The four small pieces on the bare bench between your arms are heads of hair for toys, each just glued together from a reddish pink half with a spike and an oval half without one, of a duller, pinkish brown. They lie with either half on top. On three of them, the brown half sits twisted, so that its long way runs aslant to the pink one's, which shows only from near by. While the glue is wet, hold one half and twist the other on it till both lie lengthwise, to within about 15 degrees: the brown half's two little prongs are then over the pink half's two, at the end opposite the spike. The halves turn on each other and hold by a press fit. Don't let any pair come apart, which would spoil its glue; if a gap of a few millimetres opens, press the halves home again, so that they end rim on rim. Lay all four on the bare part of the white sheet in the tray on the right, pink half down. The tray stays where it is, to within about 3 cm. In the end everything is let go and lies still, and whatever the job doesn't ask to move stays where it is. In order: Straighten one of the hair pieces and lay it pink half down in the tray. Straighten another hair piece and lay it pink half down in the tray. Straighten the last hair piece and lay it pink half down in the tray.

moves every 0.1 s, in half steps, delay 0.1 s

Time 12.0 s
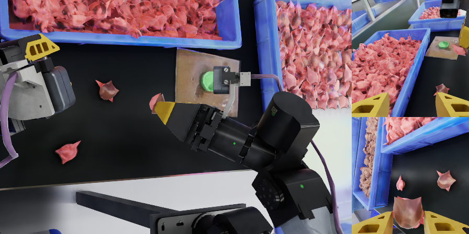C561 R574645271424547544560578519024 L535629279588521542536528411037

R428374538657410520500 L543466500618558502500
R427374526659410519500 L542468495615556502500
R423378512653414521500 L539472492602550501500
R420376504647414520500 L535470490591544500500
R431394493619430519500 L529468495570536499500
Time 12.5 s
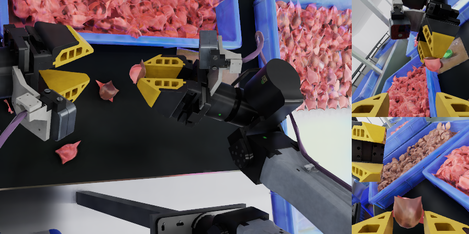C561 R560636281402511519522540589023 L544627278599503516508578438037

R445416482591444516500 L524472502550526499500
R468442479560464512500 L515480503530516499500
R484458482540476509500 L508488504517510499500
R493464491529484508500 L503494508510506500500
R494468492522488506500 L503498510506504501500
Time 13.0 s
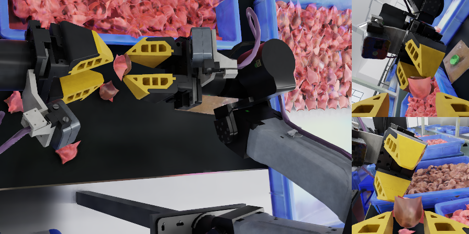C561 R554629280400503502503512599023 L547624277600500507503588454037

R495472494518488504500 L501498512
R495472494516490505500 L501498512
R496476495515490503500 L500502510
R496484495510494503500 L501506504494502499500
R499492498 L500506503494502499500
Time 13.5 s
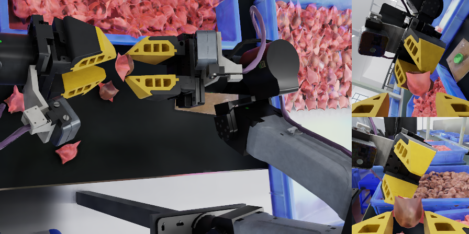C561 R553626280400501498498504600023 L547623278600500505502591458037

hold
L499496498
L499494498
L500494500
L500496500
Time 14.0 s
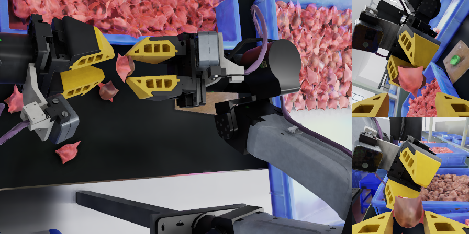C561 R553625279400500496496502600023 L547624278600500504502589455037

hold
hold
hold
hold
hold
